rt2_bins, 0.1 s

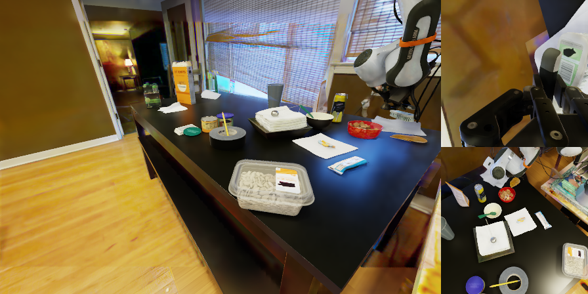R 280 -615 102, -41 -69 -59, 31 50 -81, 18. Camera 167 504 330, 71 -54 -45, -62 -78 -5

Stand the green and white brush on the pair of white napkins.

0 128 128 127 128 128 128 254
